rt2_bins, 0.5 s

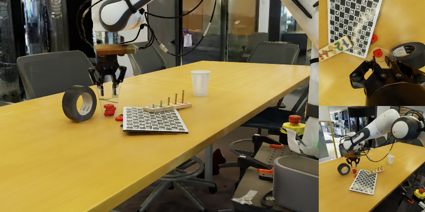R 720 46 89, 0 -1 -100, 67 74 -1, 41. Camera -34 1153 349, 43 -87 -23, -90 -44 -2

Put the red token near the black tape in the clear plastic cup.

0 125 131 161 128 128 128 135
